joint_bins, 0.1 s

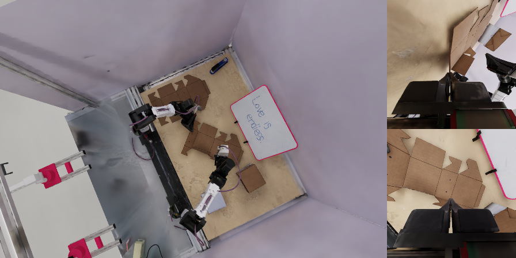R joints 27 99 72 -23 -19 -28, 371 -73 121, 39 56 -74, 86 -50 7, 0. L joints -1 96 43 -14 46 -47, 285 157 59, 25 -73 -64, 47 -49 73, 2. Camera 236 43 1490, 4 8 -100, 89 -45 0

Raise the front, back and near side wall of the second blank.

128 138 138 124 125 139 0 128 128 128 128 128 128 0
